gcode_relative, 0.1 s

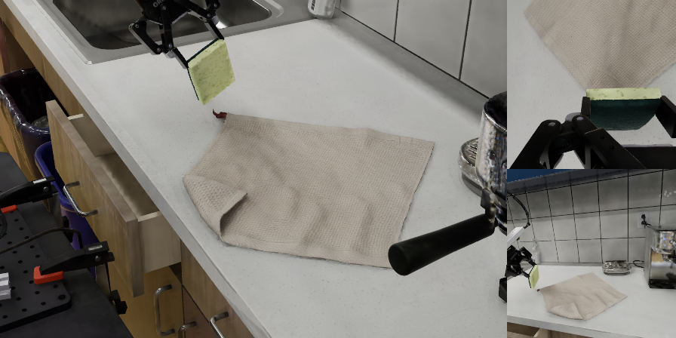R 469 62 331, 41 -43 -80, -90 -5 -43, 66. Camera -75 -1007 858, 43 73 -53, 86 -51 0

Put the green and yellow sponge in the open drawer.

G91 G1 X-9.8 Y11.5 Z-1.7 A-2.3 B1.3 C7.8 S26.1
